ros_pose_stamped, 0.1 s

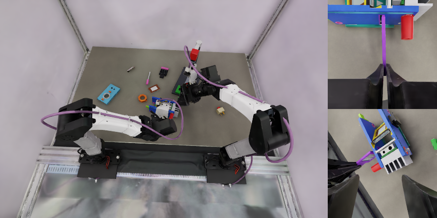R 261 -83 142, 19 75 -64, 62 -59 -51, 70. L 164 12 59, 71 -18 -67, -21 -98 5, 5. Camera -192 -1 869, 49 1 -87, 4 -100 2
right_pose: {position: {x: 0.2606, y: -0.0834, z: 0.1418}, orientation: {x: -0.864, y: -0.268, z: -0.223, w: 0.363}}
right_gripper: {position: 0.0704}
left_pose: {position: {x: 0.1637, y: 0.0122, z: 0.0594}, orientation: {x: 0.911, y: -0.086, z: 0.398, w: 0.064}}
left_gripper: {position: 0.0048}

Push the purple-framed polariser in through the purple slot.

right_pose: {position: {x: 0.2664, y: -0.0810, z: 0.1472}, orientation: {x: -0.783, y: -0.356, z: -0.328, w: 0.391}}
right_gripper: {position: 0.0709}
left_pose: {position: {x: 0.1657, y: 0.0204, z: 0.0406}, orientation: {x: 0.915, y: -0.105, z: 0.388, w: 0.041}}
left_gripper: {position: 0.0000}
